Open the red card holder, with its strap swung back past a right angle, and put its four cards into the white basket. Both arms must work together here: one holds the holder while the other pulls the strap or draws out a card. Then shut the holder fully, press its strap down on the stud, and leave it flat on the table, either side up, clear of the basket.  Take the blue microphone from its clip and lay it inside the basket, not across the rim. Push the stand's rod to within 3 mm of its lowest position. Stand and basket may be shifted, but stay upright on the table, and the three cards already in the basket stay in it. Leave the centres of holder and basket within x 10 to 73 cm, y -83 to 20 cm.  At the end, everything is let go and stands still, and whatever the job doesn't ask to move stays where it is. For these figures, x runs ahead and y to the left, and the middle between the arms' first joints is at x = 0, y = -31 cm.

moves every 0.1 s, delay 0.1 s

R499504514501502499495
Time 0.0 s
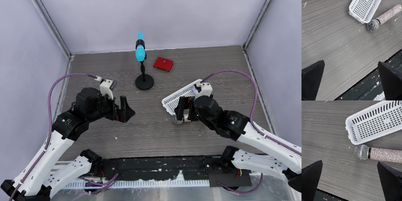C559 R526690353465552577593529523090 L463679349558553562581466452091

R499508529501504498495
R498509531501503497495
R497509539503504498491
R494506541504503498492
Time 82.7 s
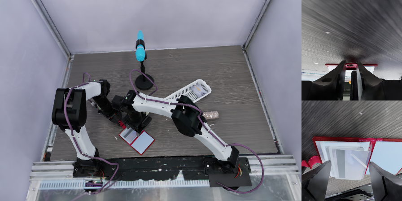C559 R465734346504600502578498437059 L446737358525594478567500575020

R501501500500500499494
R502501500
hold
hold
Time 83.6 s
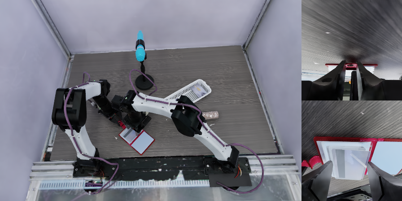C559 R465734346504600502578498437055 L446737358525594478567500575020

hold
R501500499
R502496499
R503492498
R504490497
R506489496
R506493496
R507496496
R507497496
R507499496
R507500496
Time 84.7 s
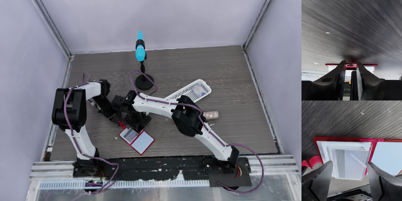C559 R465734346503600502578499437055 L446737358525594478567500575020

R507500496
R508500496
R508500496
R508500497
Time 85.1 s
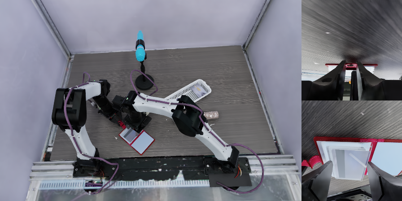C559 R465734346502600503578500437055 L446737358525594478567500575020

R508500496
R508500496
R507500496
R508500496
R509500496499500497514
R509499495
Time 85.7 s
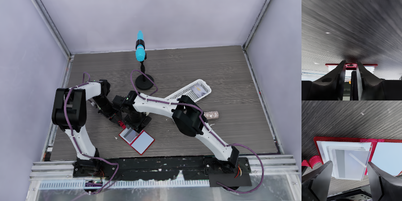C559 R465734346502600502578500437056 L446737358525594478567500575020

R510499494
R509500497501500498494
R509499497
R509499497
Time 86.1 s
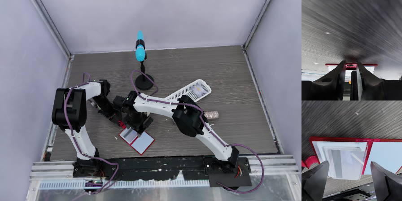C559 R466734346502600502578500437062 L446737358525594478567500575020

R512499495500500498510
R512498494500500497510
R512498494500500497508
R509498497
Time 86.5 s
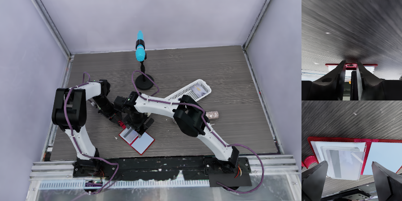C559 R466734345502600502578500437072 L446737358525594478567500575020

R509498497
R509498497
R509498497
R509498497
R509498497
R509498497
R509498497
R509498497
R509498497
R509497496
R509497496
R510497496
R510496496
R510496496
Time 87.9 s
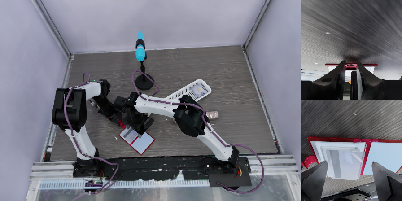C559 R466734345501600502578500437072 L446737358525594478567500575020

R510495496500501497500
R510495496500501497500
R510495496500500497500
R510495496500500497500
R510495496500500497500
R510495496500501497500
R510495496500501497500
R510495496500501497500
R510495496500500497500
R510495496500500497500
R510495496500500497500
R510495496500501497500
R509492496498500494507
R507488497496500492507
R505485498494500490512
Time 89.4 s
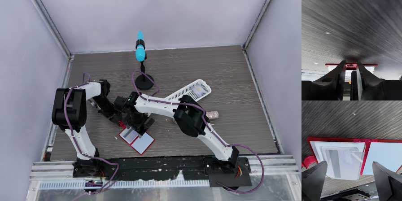C559 R467734345504600500578497437078 L446737358525594478567500575020

R500483500494500491507
R500485500495500494505
R502487499497500496500
R504487497498500498500
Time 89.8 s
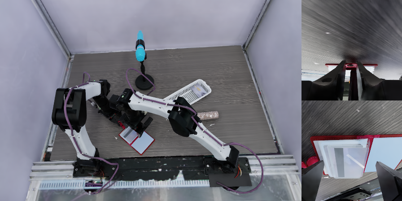C559 R466733345512599496577488438085 L446737358525594478567500575020

R502487498
R500490499
R499493499
R498495499
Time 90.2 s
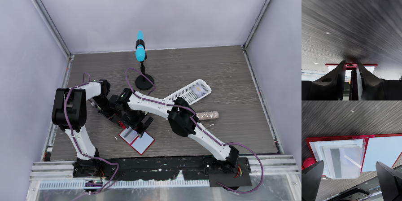C559 R467733345514599496577487438085 L446737358525594478567500575020

R498497499
R498499499
R498501499
hold
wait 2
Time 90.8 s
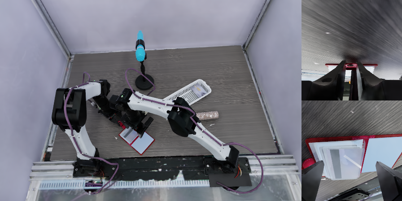C559 R467733345514599496577487438085 L446737358525594478567500575020

hold
R500498499
R499497500
R499497500
R499497499
R498497499
R497497500
R497497500
R497497500
R497497500
R497497500
R497497500
R497497500
R497493500
R497489500
R497487500
R497486500
R498488500
R498489500
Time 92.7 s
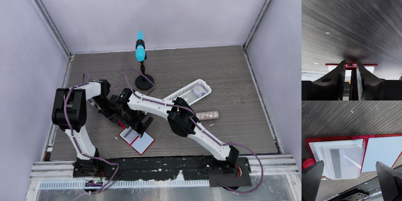C559 R467733345514599495577486438085 L446737358525594478567500575020

R498493499
R498495499
R498496499
R498496500
R498497499
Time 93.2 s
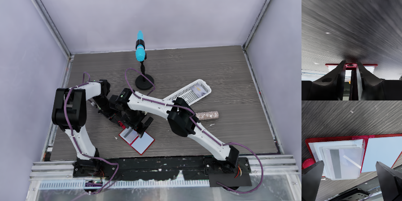C559 R467733345514599495577486438085 L446737358525594478567500575020

R499498499
R499498498
R500498499
R500498499
R500498499
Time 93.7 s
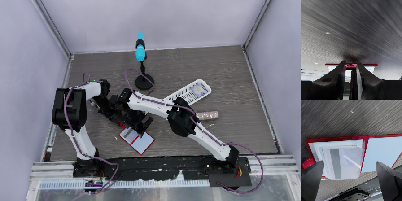C559 R467733345514599496577486438085 L446737358525594478567500575020

R499497498
R499497498
R500497498
R500498499
R499494499
R499490499
R499486499
R497483500
R497481500
R497481500
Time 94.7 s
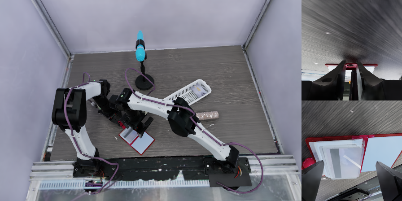C559 R466732345514599496577486438085 L446737358525594478567500575020

R498483500
R498486500
R498488500
R498489499
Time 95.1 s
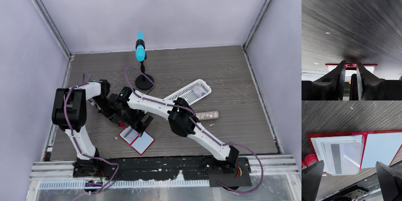C559 R467731345514599495577486438085 L446737358525594478567500575020

R497489500
R497489500
R497490500
R498493499
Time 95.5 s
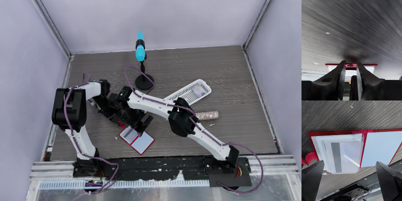C559 R466729345514599496577487438085 L446737358525594478567500575020

R499494499
R499494500
R499495501
R499495501
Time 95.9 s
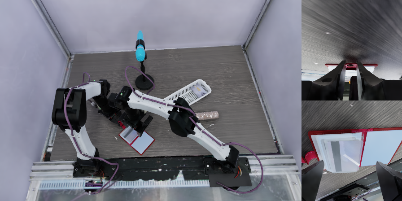C559 R466729345513599495577486438085 L446737358525594478567500575020

R499495500
R499495500
R499495500
R500495501
R500496501
R500498501
hold
R500503500
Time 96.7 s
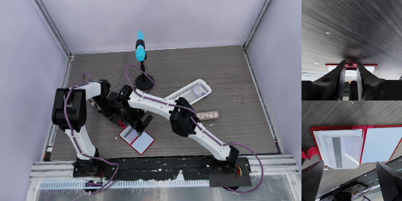C559 R466727345512599496577488438085 L446737358525594478567500575020

R500503500
R500503500
R501503500
R501503500
R501503500
R500503500
R500503499
R500503499
R500503500
R500506502501501501492
R499508503502501503492
R498510504504501505486
R492504506506501509491
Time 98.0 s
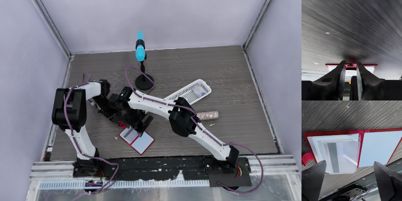C559 R468732344515599494577485438075 L446737358525594478567500574020

R489496508507501509494
R489497508506501507500
R490499508505501506500
R494501507504501504500
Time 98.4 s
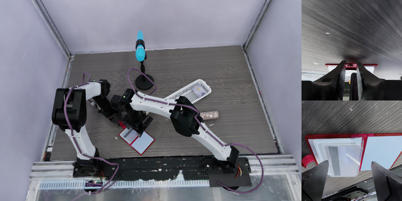C559 R466732345509600497578491438069 L446737358525594478567500575020

R497502505504501503500
R497501505503501502500
R497502505503501502500
R498502505503501501500
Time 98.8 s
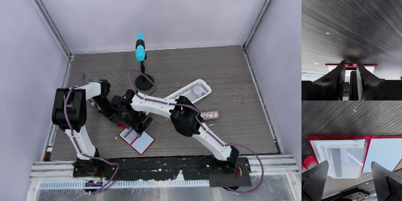C559 R466733345508600498578493438069 L446737358525594478567500574020

R498502504503500501500
R499501504
R499501504
R499501504
R499501504
R500501504
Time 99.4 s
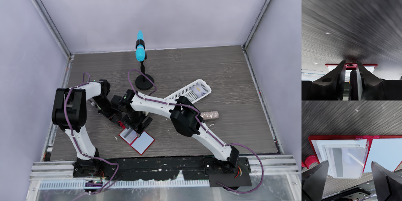C559 R465733345507600498578494437069 L446737358525594478567500574020

R500501504
R500501503
R500501503
R501501502
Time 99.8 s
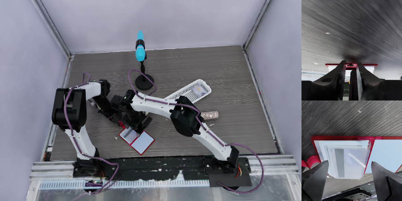C559 R465734346506600500578495437069 L446737358525594478567500574020

hold
hold
R501500500500501500492
R501500500500501500492
R501500499500501500494
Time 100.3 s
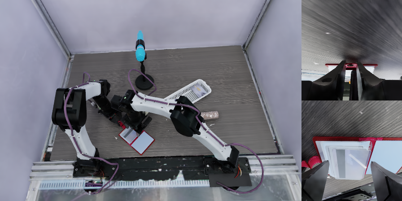C559 R464734347505600501578497437062 L446737358525594478567500574020

R502500498
R503500497
R503500498
R502500498499500499492
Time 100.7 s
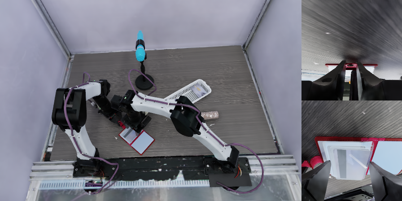C559 R464734347505600502578497437062 L446737358525594478567500574020

R502500498499500499492
R502500498499500499493
R504500497
R504500497498499498500
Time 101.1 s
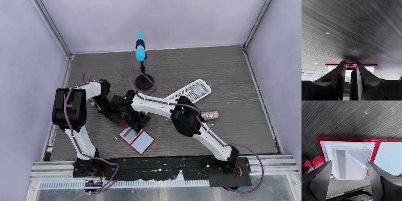C559 R464734347504600502577498437056 L446737358525594478567500575020

R502500497
R501500498
hold
R500500499499500499494
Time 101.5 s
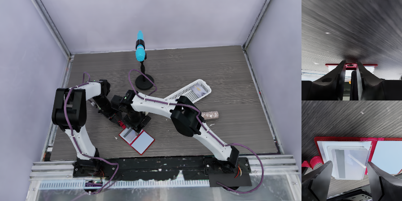C559 R465734346506600501577496437056 L446737358525594478567500575020

R499500500499500500494
R497501501500500501494
R496502503501500502504
R495502503
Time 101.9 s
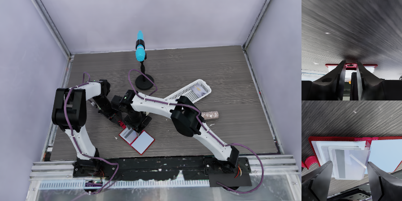C559 R466733345507600500577494437055 L446737358525594478567500575020

R495501503
R495501503
R497497502
R498492501
R500489499
R502486498
R502486498
R501486498
R501489498
R502492497
R502494497
R503495497
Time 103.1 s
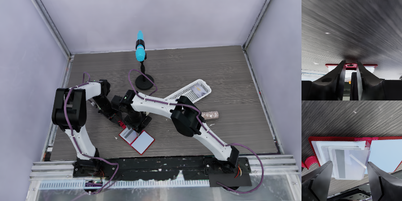C559 R466733345507600500577495437055 L446737358525594478567500575020

R502496497
R503496497
R503496497
R504496497
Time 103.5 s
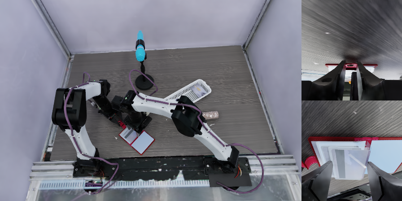C559 R466733345506600501577496437055 L446737358525594478567500575020

R504495496
R504495496
R504495496
R503495497
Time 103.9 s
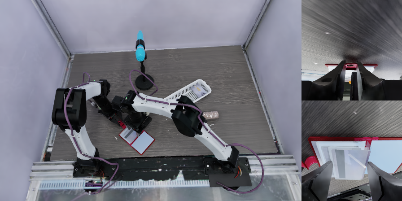C559 R466734345505600501577496437055 L446737358525594478567500575020

R502495498
R502495499
R502496499
R502496500
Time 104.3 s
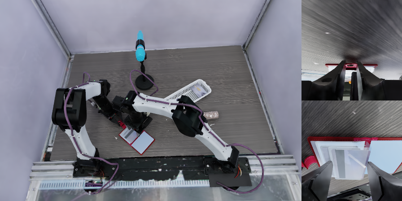C559 R466733345505600501577496437055 L446737358525594478567500575020

R501496499
R501497500
R500497500
R499498501
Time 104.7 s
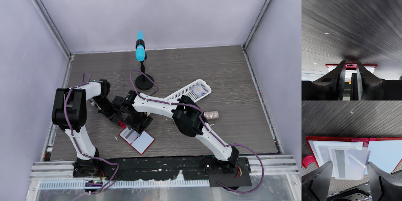C559 R467733345506600501577496437055 L446737358525594478567499575020

R499498501
R499498501
hold
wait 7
R499499500500500500514
